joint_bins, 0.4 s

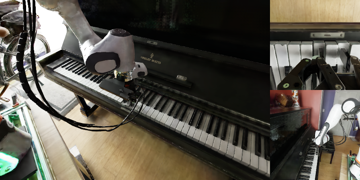R joints -3 25 -6 -138 9 164 -35, 471 -88 6, -1 0 -100, -30 95 0, 39. Camera 231 -475 533, 42 57 -70, 77 -64 -6

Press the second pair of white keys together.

129 123 126 127 126 124 129 113
